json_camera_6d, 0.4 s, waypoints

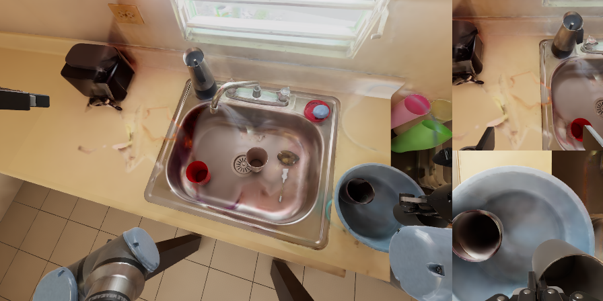R 436 138 456, 18 35 92, 95 18 -25, 5. L -359 -97 353, 22 -16 96, 96 20 -18, 88. Camera 823, -12 -33 -94
{"right": {"position": [0.436, 0.138, 0.456], "rotation": [0.254, -0.921, 0.296, 0.951, 0.183, -0.249], "gripper": 0.005}, "left": {"position": [-0.359, -0.097, 0.353], "rotation": [0.162, -0.967, -0.199, 0.963, 0.199, -0.183], "gripper": 0.088}}

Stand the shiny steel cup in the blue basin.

{"right": {"position": [0.445, 0.163, 0.524], "rotation": [0.255, -0.920, 0.299, 0.953, 0.186, -0.241], "gripper": 0.000}, "left": {"position": [-0.359, -0.097, 0.353], "rotation": [0.162, -0.967, -0.199, 0.963, 0.199, -0.183], "gripper": 0.088}}
